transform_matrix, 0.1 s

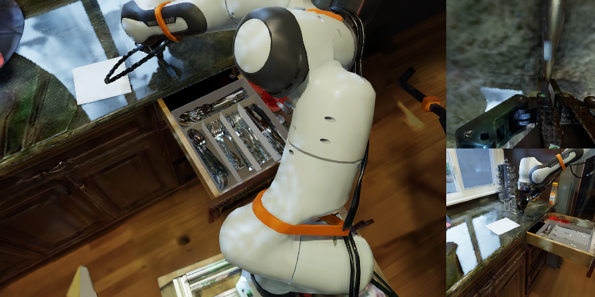R 695 75 20, 10 2 -99, -24 97 0, 7. Camera -40 150 780, 42 -17 -89, -36 -93 1
matrix: -0.966 -0.238 0.100 0.695 -0.237 0.971 0.025 0.075 -0.103 0.000 -0.995 0.020; gripper: 0.007

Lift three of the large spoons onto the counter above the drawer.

matrix: -0.966 -0.238 0.099 0.695 -0.237 0.971 0.024 0.075 -0.102 0.000 -0.995 0.020; gripper: 0.036
